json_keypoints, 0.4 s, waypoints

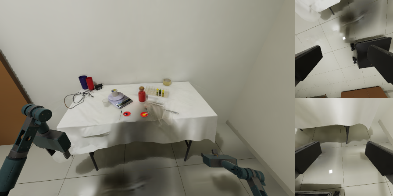R 589 -408 -87, 73 1 -68, 0 -100 -1, 80. L 471 431 104, 2 0 -100, -20 -98 0, 80. Base. Camera 101 0 687, 83 0 -55, 0 -100 0
{"right": {"points": [501.9, -409.2, -4.6, 589.1, -357.7, -86.1, 589.4, -457.7, -87.5]}, "left": {"points": [469.4, 431.2, 224.1, 461.4, 381.9, 104.1, 481.3, 480.0, 104.2]}, "base": [0.0, 0.0, 0.000]}

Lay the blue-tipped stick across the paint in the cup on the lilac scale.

{"right": {"points": [501.8, -408.8, -4.8, 589.0, -357.3, -86.3, 589.4, -457.2, -87.8]}, "left": {"points": [468.9, 430.6, 223.3, 460.9, 381.3, 103.2, 481.0, 479.3, 103.3]}, "base": [18.4, 7.1, -0.038]}
